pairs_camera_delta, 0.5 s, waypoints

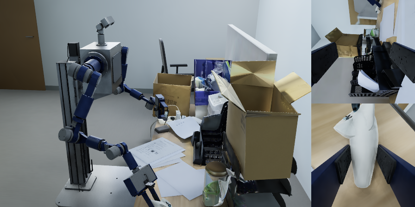R -3 469 1368, 51 86 -9, -58 27 -77, 40. L 65 64 1974, 28 33 -90, 0 94 34, 86. Camera 940, 0 -94 -34

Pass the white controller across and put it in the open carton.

R: position x=+10 y=-86 z=+44 rotation rx=+0.2 ry=-7.5 rz=-1.0 grip=-40 | L: position x=+0 y=+0 z=+0
